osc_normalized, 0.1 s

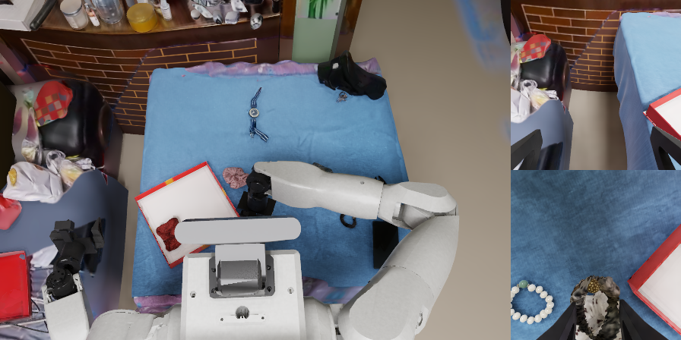R 377 -24 101, -29 10 -95, 34 94 0, 34. L 382 482 160, 93 0 -37, 0 -100 0, 89. Camera -35 -30 1343, 43 0 -90, -5 -100 -2

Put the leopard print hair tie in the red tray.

[0.050, 0.080, -0.010, 0.002, -0.007, -0.113, 0.36, 0.000, 0.000, 0.000, 0.000, 0.000, 0.000, -0.98]
